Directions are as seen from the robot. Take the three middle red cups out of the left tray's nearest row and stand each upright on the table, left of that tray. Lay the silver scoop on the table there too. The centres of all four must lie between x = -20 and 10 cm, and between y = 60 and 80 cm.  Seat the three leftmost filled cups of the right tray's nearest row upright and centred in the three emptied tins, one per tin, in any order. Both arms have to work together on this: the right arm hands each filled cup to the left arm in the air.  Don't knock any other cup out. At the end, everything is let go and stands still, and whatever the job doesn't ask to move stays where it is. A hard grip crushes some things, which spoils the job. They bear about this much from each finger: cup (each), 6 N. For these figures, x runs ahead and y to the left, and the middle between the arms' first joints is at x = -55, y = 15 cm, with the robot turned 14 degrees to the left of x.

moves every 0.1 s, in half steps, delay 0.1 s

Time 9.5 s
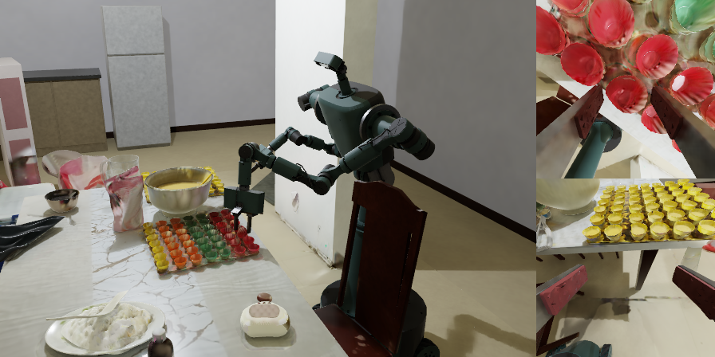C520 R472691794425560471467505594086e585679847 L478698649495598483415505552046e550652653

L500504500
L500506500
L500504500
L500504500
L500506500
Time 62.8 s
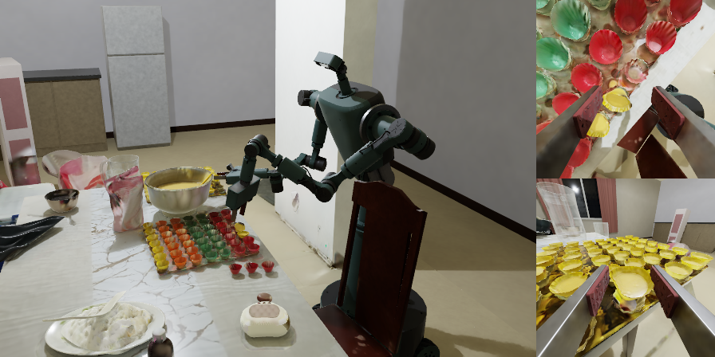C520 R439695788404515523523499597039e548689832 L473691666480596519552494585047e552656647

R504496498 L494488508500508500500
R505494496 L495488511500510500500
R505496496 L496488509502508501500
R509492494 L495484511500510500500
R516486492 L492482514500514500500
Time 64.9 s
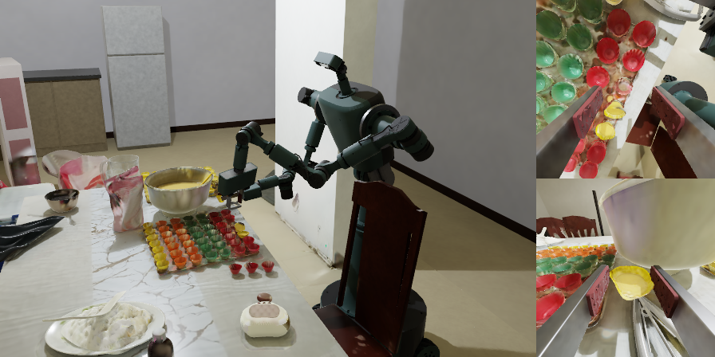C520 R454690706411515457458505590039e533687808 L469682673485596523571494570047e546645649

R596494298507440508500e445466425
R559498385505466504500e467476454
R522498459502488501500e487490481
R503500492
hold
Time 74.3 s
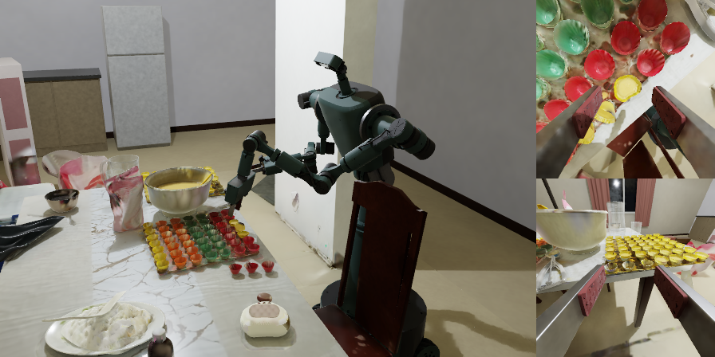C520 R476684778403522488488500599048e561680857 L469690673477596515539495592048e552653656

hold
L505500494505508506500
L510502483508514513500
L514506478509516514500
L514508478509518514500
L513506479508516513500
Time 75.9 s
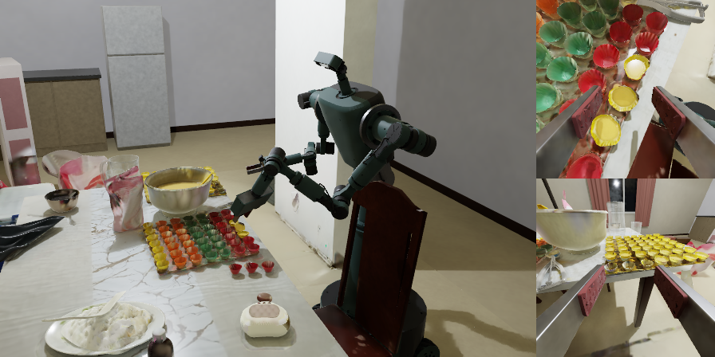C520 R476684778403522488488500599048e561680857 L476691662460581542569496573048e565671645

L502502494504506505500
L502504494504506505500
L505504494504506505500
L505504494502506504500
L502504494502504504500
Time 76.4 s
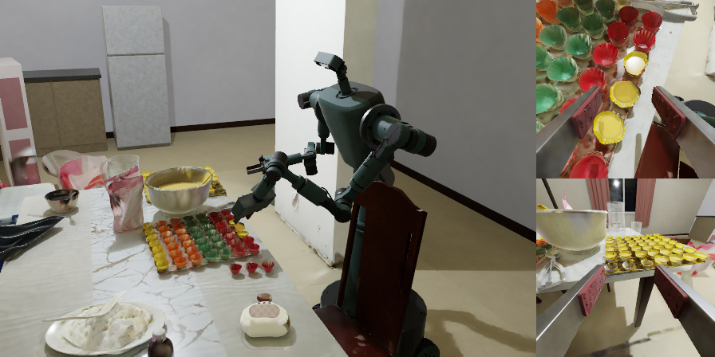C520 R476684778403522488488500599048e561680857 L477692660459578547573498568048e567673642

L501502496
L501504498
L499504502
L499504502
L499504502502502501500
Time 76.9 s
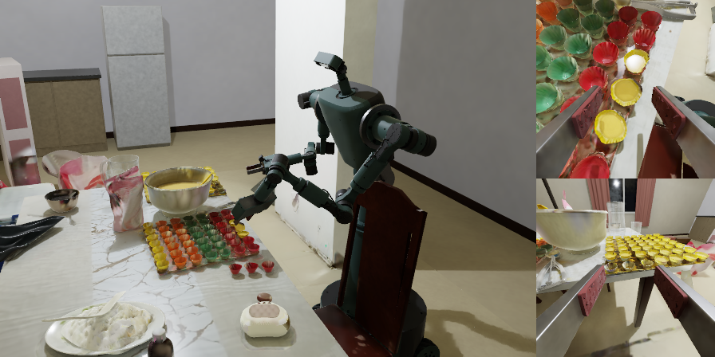C520 R476684778403522488488500599048e561680857 L477692659458577548574498568048e568674642

L499506502
L499504502
L499504502
L499504502
L499504502
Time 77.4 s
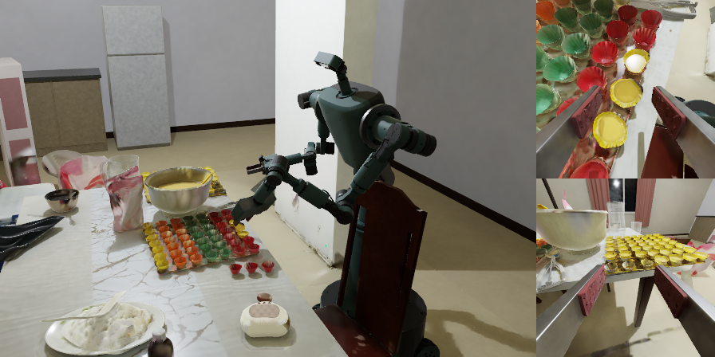C520 R476684778403522488488500599048e561680857 L476693660458577549574498567048e569674641

L499504502
L500504500
hold
hold
hold
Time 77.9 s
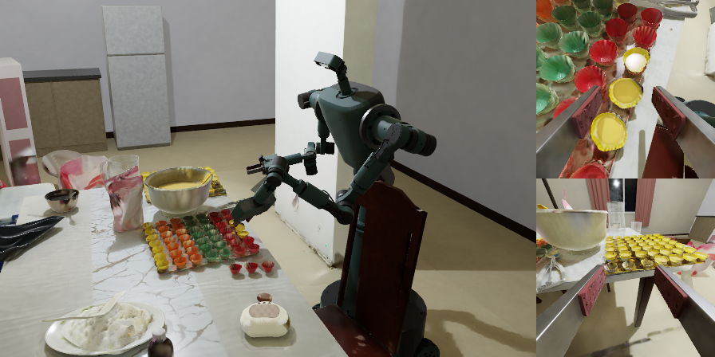C520 R476684778403522488488500599048e561680857 L476694660458576549574498567048e569674642

hold
L499510502502498497500
L498518503504496495500
L498512503502496497500
L498512503502498497500
L496514502502498497500
L497508500
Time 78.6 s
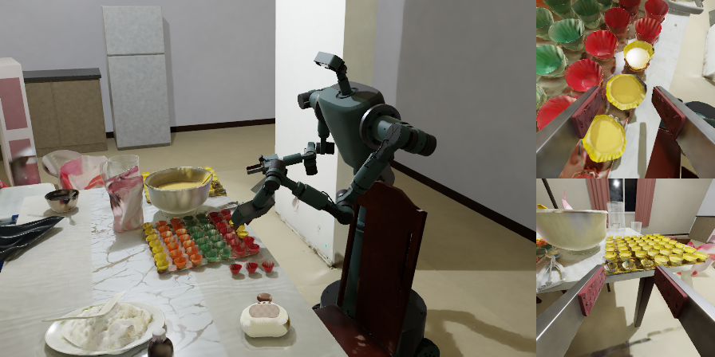C520 R476684778403522488488500599048e561680857 L476698660459577549573494569048e569675642

L498508503
L496510505
L498506503
L499502502500500500488
L500500500500500500488
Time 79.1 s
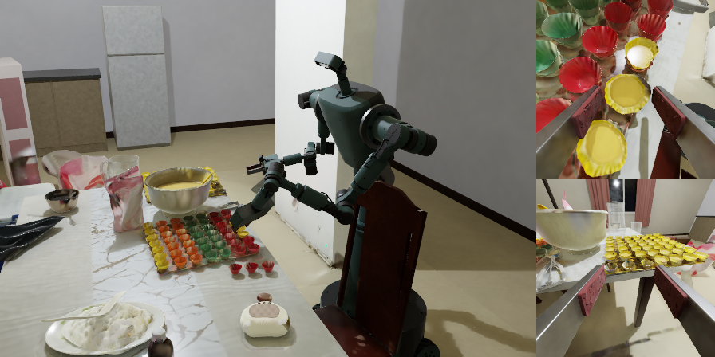C520 R476684778403522488488500599048e561680857 L475700661459577550572493569045e569675642

L500500500500500500494
hold
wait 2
L500490500500500500507
L500480500
L500484500498496496500
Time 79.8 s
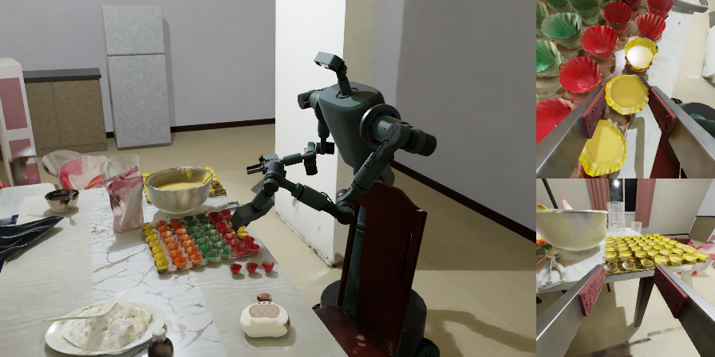C520 R476684778403522488488500599048e561680857 L475699661460577549572493569039e569674643

L499488502493492492500
L499494502488490486500
L497496500484486481500
L497496500483484480500
L499494502481484479500
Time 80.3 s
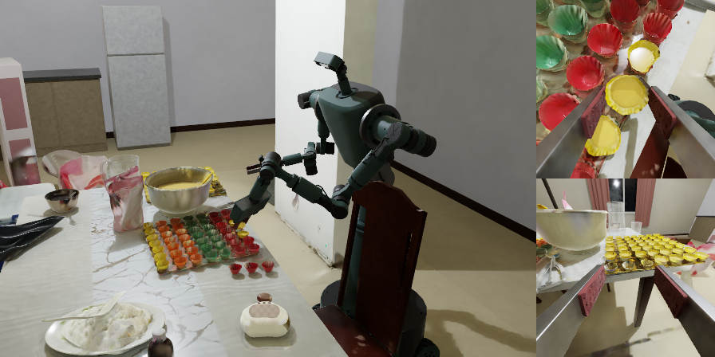C520 R476684778403522488488500599048e561680857 L475697661465586538564492577039e564670645

L499494502481484479500
L497496500483486480500
L496494502481486481500
L496494502480484480500
L497494500481484479500
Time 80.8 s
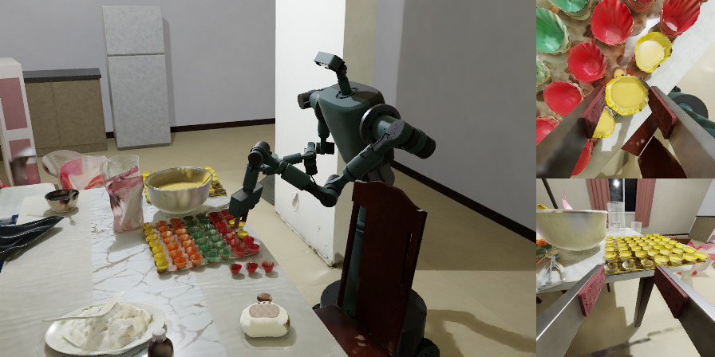C520 R476684778403522488488500599048e561680857 L475697662480596518550495586039e556660649

L497492500483484480500
L497492500486488485500
L497492500490492490500
L497496500494496495500
hold
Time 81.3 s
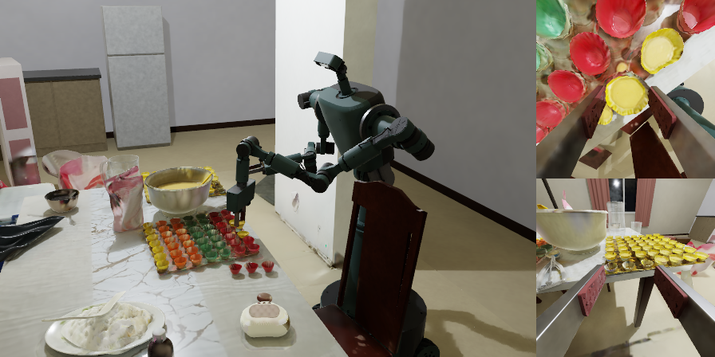C520 R476684778403522488488500599048e561680857 L475696662493600503540500592039e549649651

hold
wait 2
L500508500
L500520497
L500522497
L500522497
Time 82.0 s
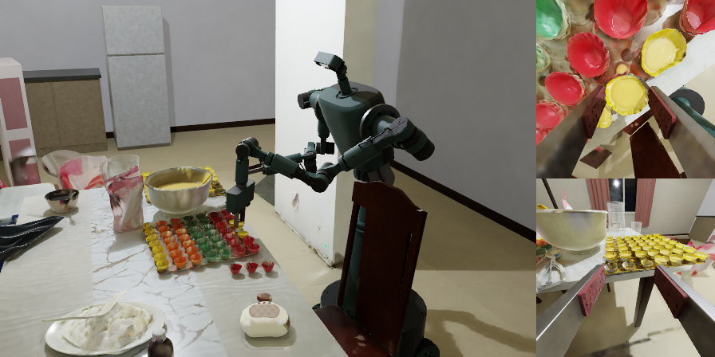C520 R476684778403522488488500599048e561680857 L475698662493600503540500592039e549649652

L500518500
L500514500
L500508500500500500514
L500502500500500500508
hold
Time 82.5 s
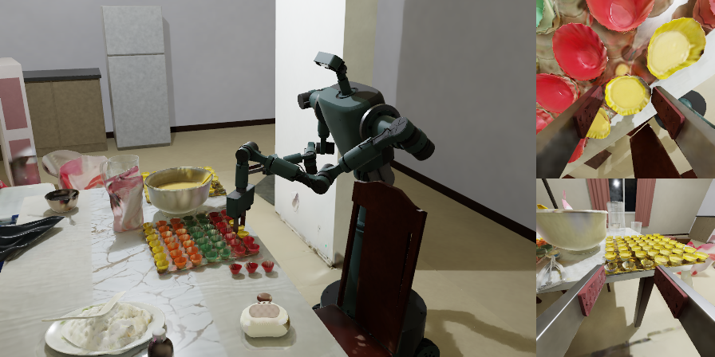C520 R476684778403522488488500599048e561680857 L475701662493600503539500592049e549651651

hold
hold
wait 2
L500490500
L500482500
L500480500
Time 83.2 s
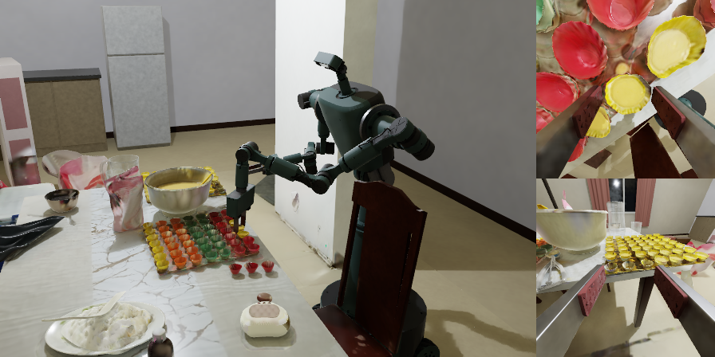C520 R476684778403522488488500599048e561680857 L475700661494600502539500592048e549650651

L500478500
L500476500502500504500
L499478502502500507500
L499480502504500508500
L500480500504500508500
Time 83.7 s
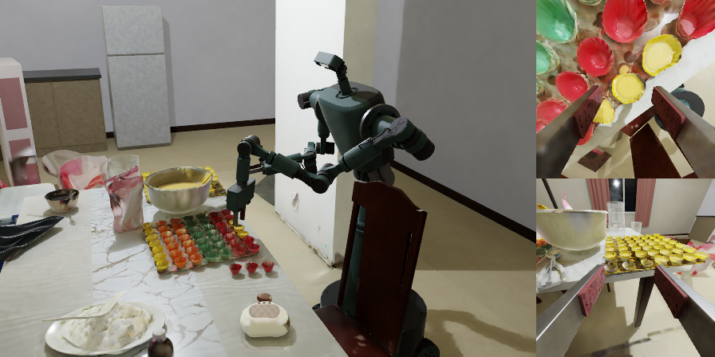C520 R476684778403522488488500599048e561680857 L474694661490599504539500592048e549650651

L500480500504500508500
L502480501504500508500
L502490501
hold
hold
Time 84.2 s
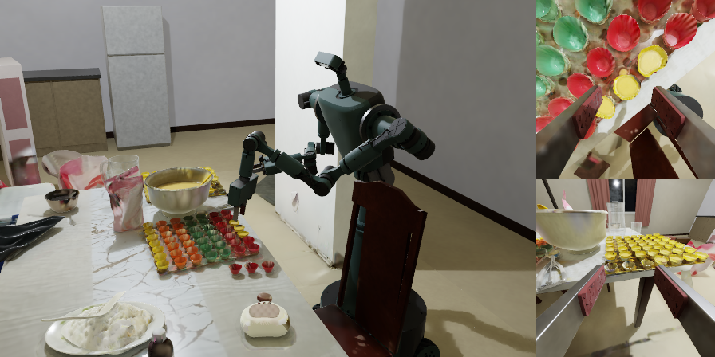C520 R476684778403522488488500599048e561680857 L474689662484598507539500592048e551653652

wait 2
L499500502e500498500
L495502504499494502500e500500503
L491506509498488503500e502502504
L487508515496484505500e502502507
L483508520497480508500e503502510
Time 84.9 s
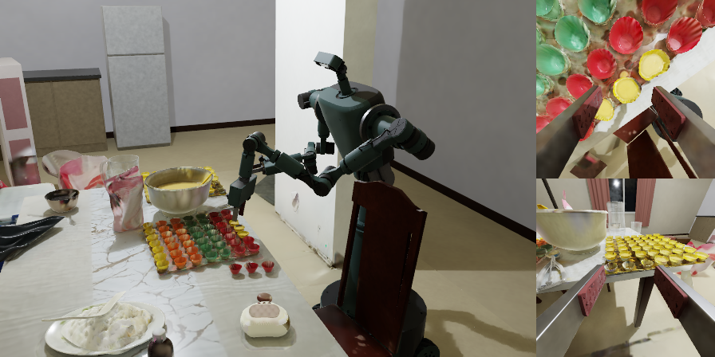C520 R476684778403522488488500599048e561680857 L473690663482598504533502594048e551653653

L480510525499476509500e505504511
L479512529497474510500e505504511
L476510532498472513500e505504514
L474510538498470516500e507504515
L473508544501470518500e507504518
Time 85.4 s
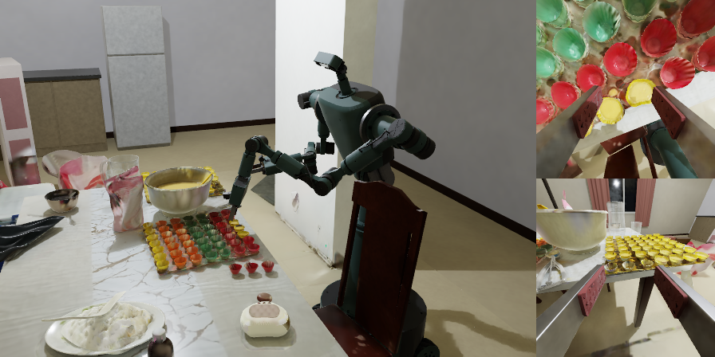C520 R476684778403522488488500599048e561680857 L467693670471596496508506600048e552654656

L473506547503470520500e507504518
L475506551505470521500e507504518
L474502556508472523500e507504518
L478500558511474523500e507504518
L478498561511476523500e507502518
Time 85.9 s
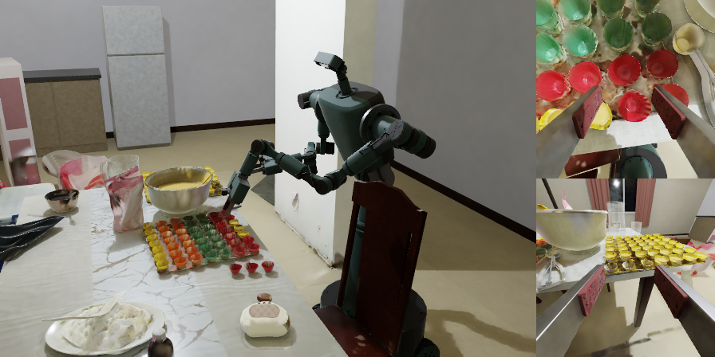C520 R476684778403522488488500599048e561680857 L460694684455589491478499598048e554656660

L480496562513478522500e507502518
L485494561515482521500e508504516
L488494558515484521500e508504516
L490492555516486519500e508504513
L492492551515488516500e506502512
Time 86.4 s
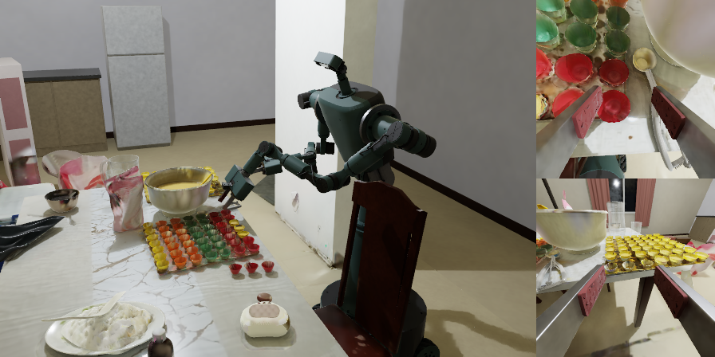C520 R476684778403522488488500599048e561680857 L455693699439579492462480590048e556656664

L494494545513492512500e505500511
L497494538510494510500e503500510
L498496526507494508500e502500507
L498498516505498504500e502500504
L500500507e502502501
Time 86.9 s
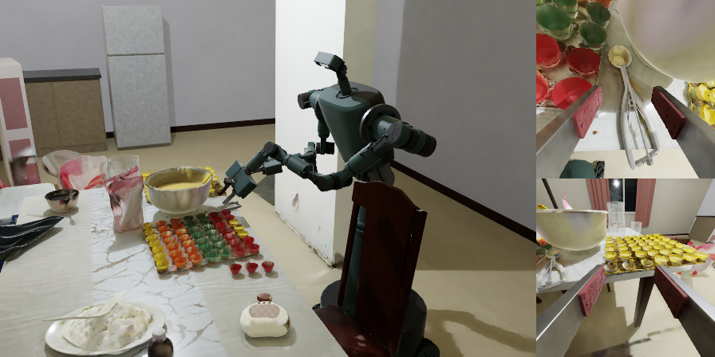C520 R476684778403522488488500599048e561680857 L454691709432573495458467585048e557656667

L500500500
hold
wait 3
L494508501500500500478
L489516502500500500478
L486518499500500500491
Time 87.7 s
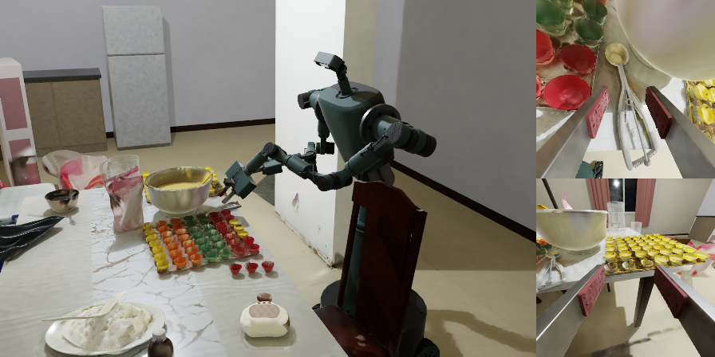C520 R476684778403522488488500599048e561680857 L453692710432573495458467585032e557656667

L487516498e507498515
L488516499e508500516
L487518501
L486518499
L486516499500502500500
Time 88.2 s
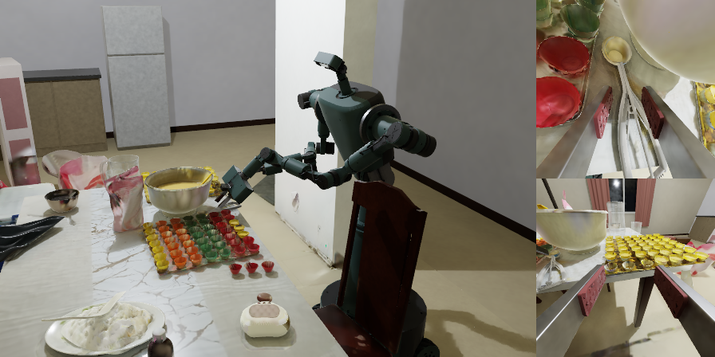C520 R476684778403522488488500599048e561680857 L450698710432574496458467585028e557654669

L487516501
L487516501
L486514499
L486512499
L486512499
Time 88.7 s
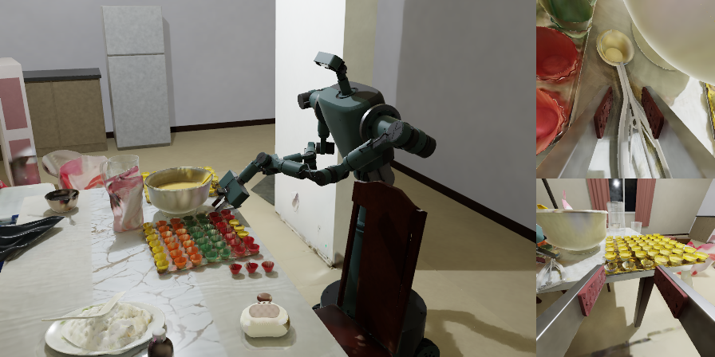C520 R476684778403522488488500599048e561680857 L446702709432574496459467585028e555651669

L486512499
L493506500499500502473
L497498500499500502473
L498500499500500500487
L500500500500500500490
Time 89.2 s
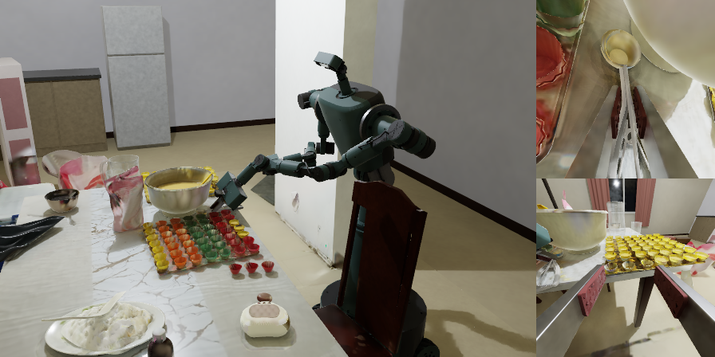C520 R476684778403522488488500599048e561680857 L444704710432573496459466585011e553648670

L500500500500500500490
L500500500500500500490
L506494505
L515490511
L516490505
L517486500500496500490
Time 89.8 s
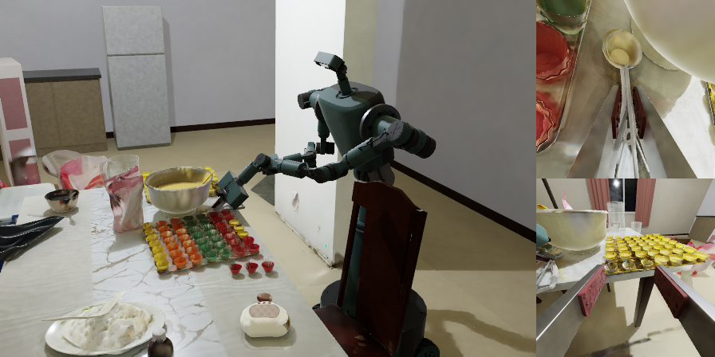C520 R476684778403522488488500599048e561680857 L446702711432573496459467585011e554650670

L518486496
L516486492500496500490
L515486489500494500490
L514484491502492501490
L513484489500492500490
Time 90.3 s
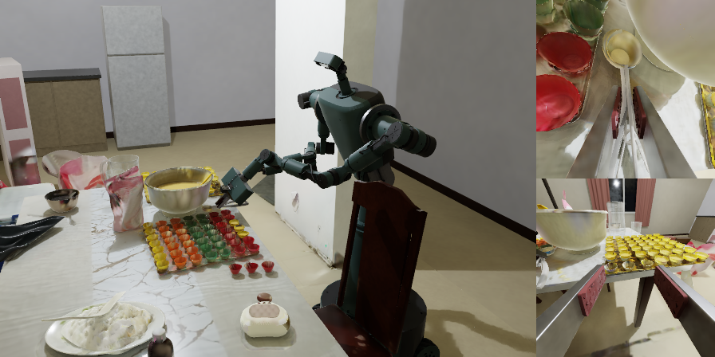C520 R476684778403522488488500599048e561680857 L450698709432573493455467583011e557654670

L510484490500494500490
L507480490500494500490
L507480490500492500490e507498515
L505480489500492500490e507498515
L506480492500492500490
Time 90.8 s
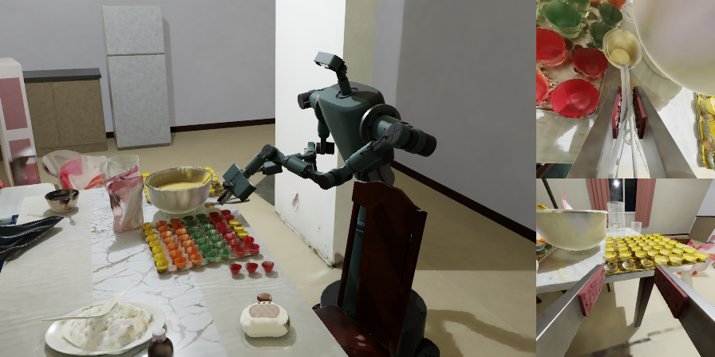C520 R476684778403522488488500599048e561680857 L452693706433573488450467580011e559655671

L505478489500492500490
L505480489500492500490
L504488495
L500496500
hold
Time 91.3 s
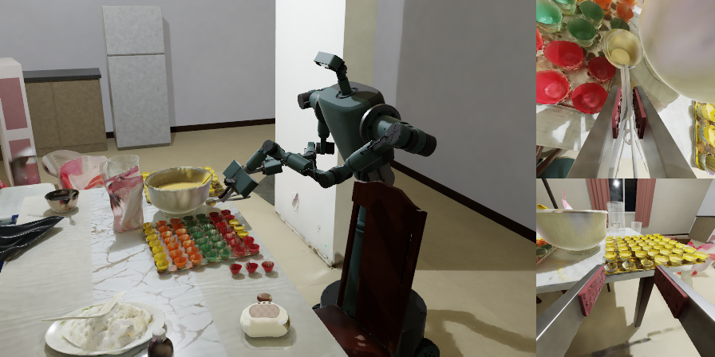C520 R476684778403522488488500599048e561680857 L454690704434573484445468577011e559654672

hold
L500500490e501504496
L500502463501498496490e499508484
L499504427501496488490e496514472
L502504392501496486490e493518458
L503496364501496486490e495524446
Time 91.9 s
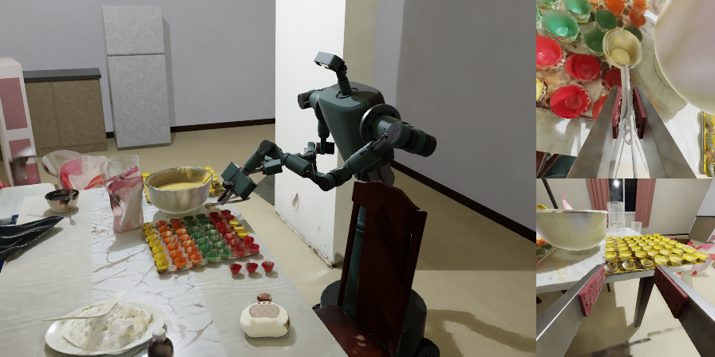C520 R476684778403522488488500599048e561680857 L454690693438577484442470576010e558656668

L510490341501496486490e494524436
L518478330502498487490e495522429
L522462321504498491490e494520424
L529450321504500495490e496516420
L539442328502502501491e499512423
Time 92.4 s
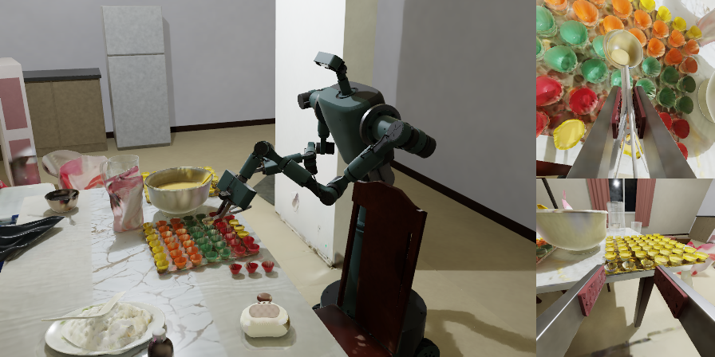C520 R476684778403522488488500599048e561680857 L458683649447584484438475575010e557662651

L546436343499504504491e503510428
L546438365499506504491e502504437
L544442389498504506491e502500447
L535456422495504506491e503500462
L520472455496504505491e502500477
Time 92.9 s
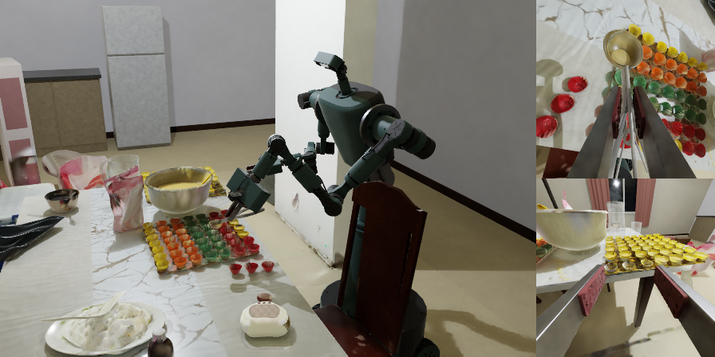C520 R476684778403522488488500599048e561680857 L470668613444582486443474578010e558664634

L507492483e500500490
hold
hold
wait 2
L499506494501502498491e501500496
L499526482499510494491e507506480
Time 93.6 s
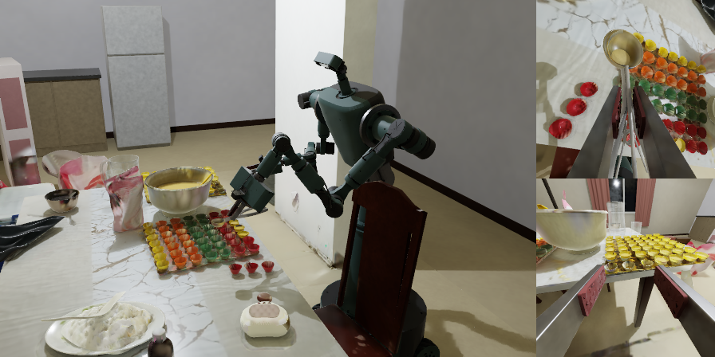C520 R476684778403522488488500599048e561680857 L471666609443581486444474579010e558665631

L500550463496518492491e517512460
L503570445497526490491e526516444
L506580430499530492491e531516434
L512580419502528494491e537514428
L520572415504528498491e540510425
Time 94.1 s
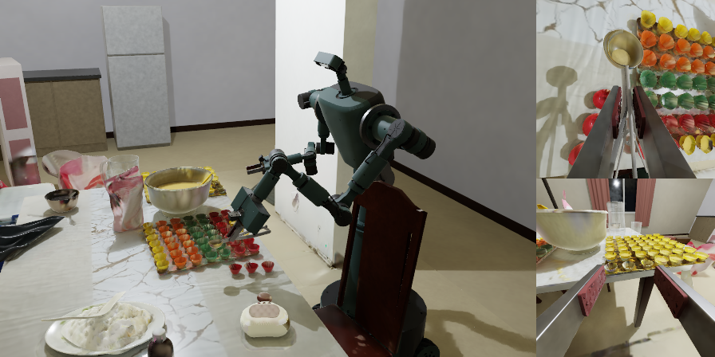C520 R476684778403522488488500599048e561680857 L472682596446584497462479590010e564667619

L524558409505524504491e544506426
L524544413505518506491e541502433
L522528422504514508491e536498444
L519516440501510508491e528498458
L510508463501504506491e518498476
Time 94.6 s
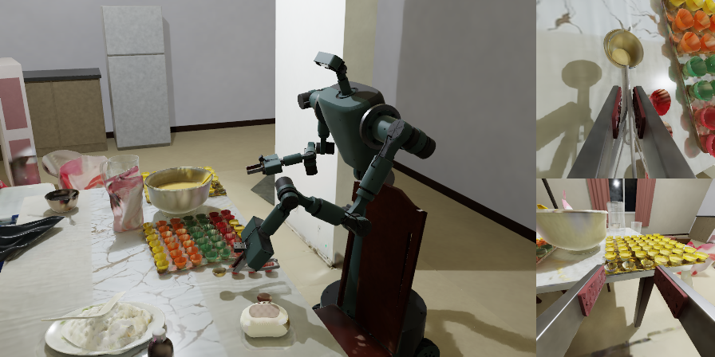C520 R476684778403522488488500599048e561680857 L477694575443582511481474595010e573668602

L505502486e507498490
hold
hold
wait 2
L500510500
L500520500
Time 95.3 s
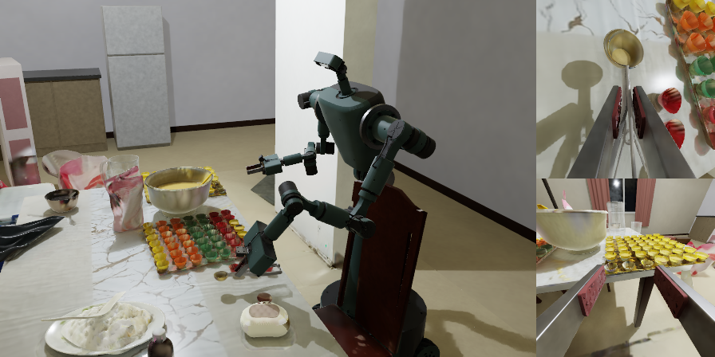C520 R476684778403522488488500599048e561680857 L478695571442581512482474595010e576668600

L500524500
L500524500
L500524500
L500522500
L500516500
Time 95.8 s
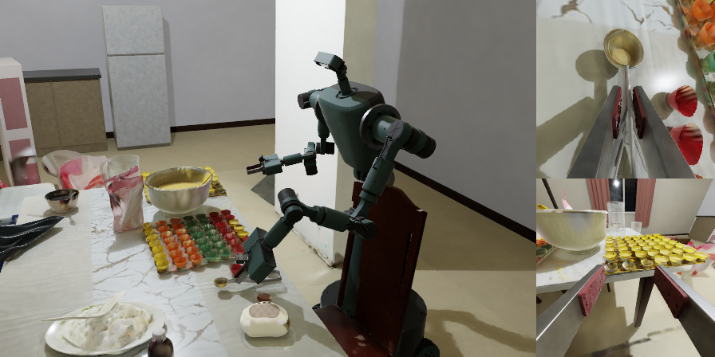C520 R476684778403522488488500599048e561680857 L478701571442581512482474595010e577670600

L500514500
L500508500
hold
L500500500500500500519
L502500501500500500519
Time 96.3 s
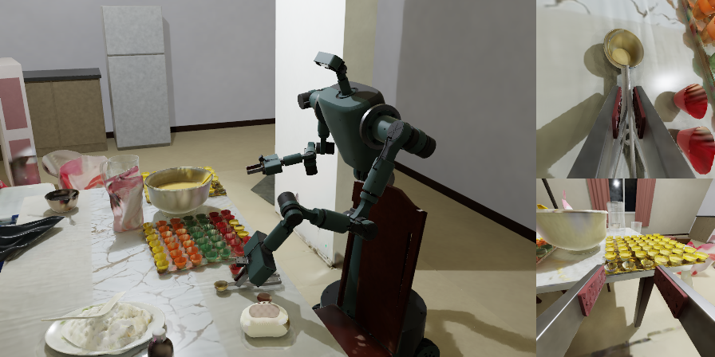C520 R476684778403522488488500599048e561680857 L478703571442581512482474595014e578670601

L502500501500500500511
hold
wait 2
L502490501
L503482500
L504478501
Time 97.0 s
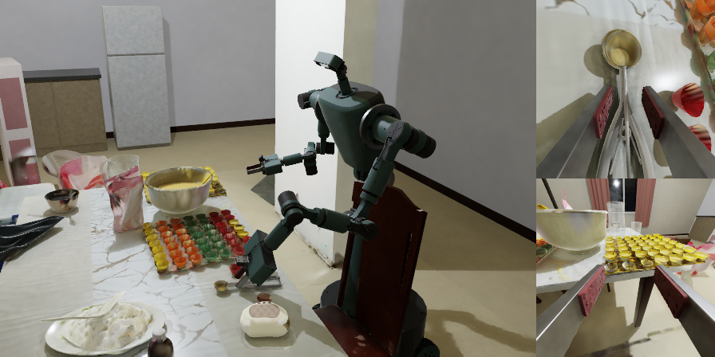C520 R476684778403522488488500599048e561680857 L479702572442581512483474595028e578670601

L504476501
L506478502
L506478502
L509478501
L509480501
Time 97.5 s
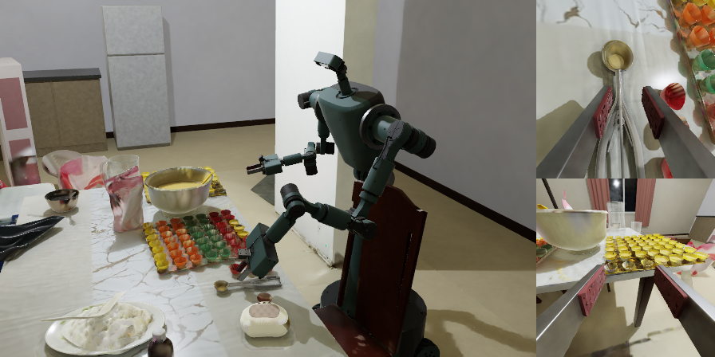C520 R476684778403522488488500599048e561680857 L480696572442581512483474595028e577670600

L509480501
L510480503
L510480503
L510480503
L510480503
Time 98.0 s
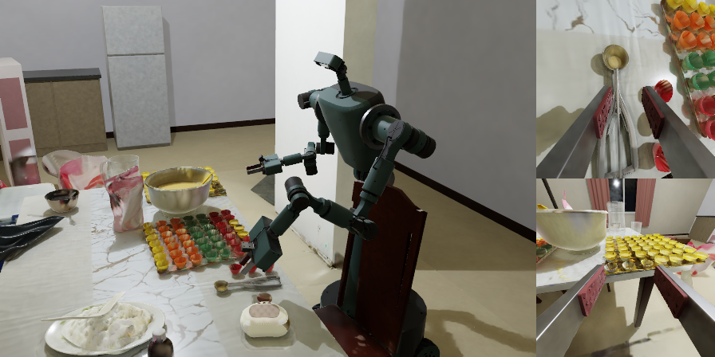C520 R476684778403522488488500599048e561680857 L483691573442581512483474595028e577670600

L509480501
L504488501
hold
hold
hold
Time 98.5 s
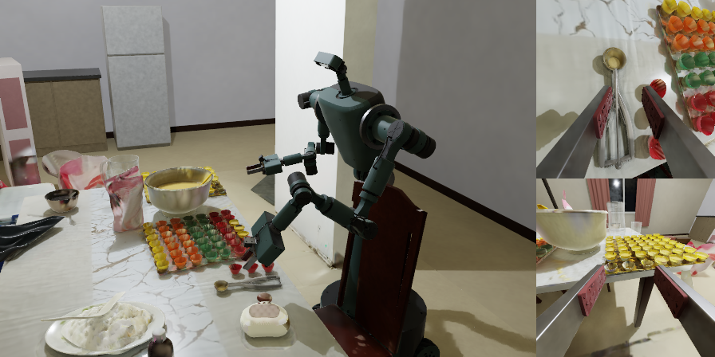C520 R476684778403522488488500599048e561680857 L484688573442581512483474595028e577669599

hold
hold
hold
hold
hold
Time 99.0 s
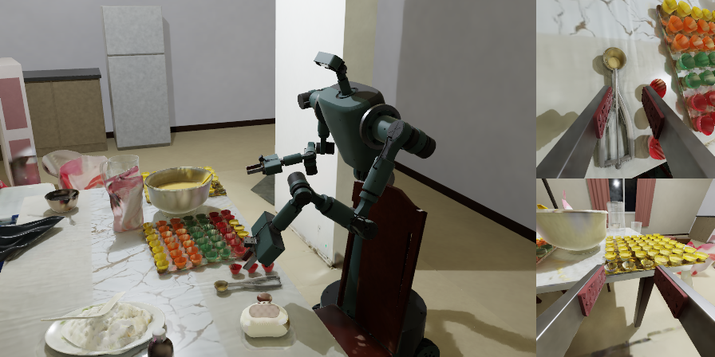C520 R476684778403522488488500599048e561680857 L484688573442581512483474595028e577669599

hold
hold
hold
hold
hold
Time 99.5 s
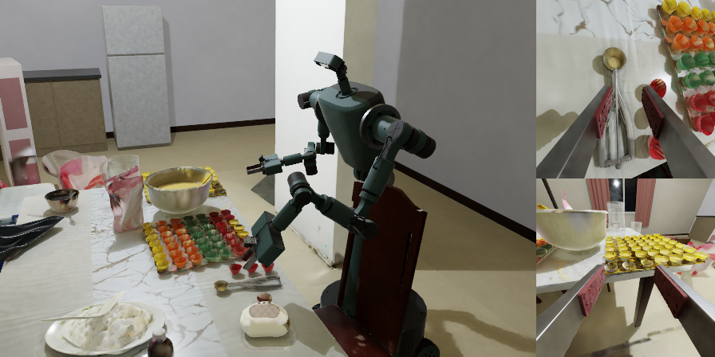C520 R476684778403522488488500599048e561680857 L484688573442581512483474595028e577669599

done
